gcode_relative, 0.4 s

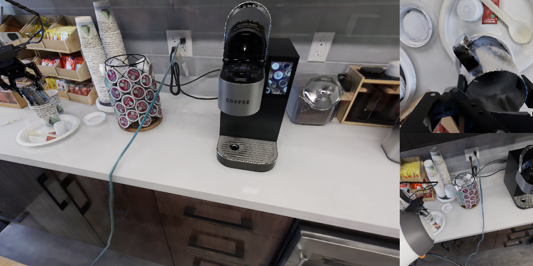R 561 233 165, 12 -14 -98, -65 74 -18, 67. Camera 56 -606 483, 76 23 -60, 27 -96 -3

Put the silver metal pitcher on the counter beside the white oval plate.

G91 G1 X0.5 Y-0.5 Z43.3 A0.0 B0.0 C0.0 S60.8
